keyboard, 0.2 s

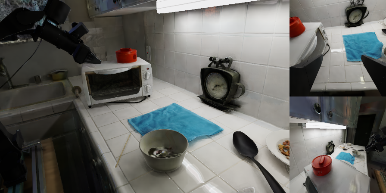R -197 111 688, 66 61 44, 45 14 -88, 81. Camera 400, -3 38 93, 100 7 0

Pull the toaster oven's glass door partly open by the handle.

> d2 f14 w20 i13 e4 j2 x7
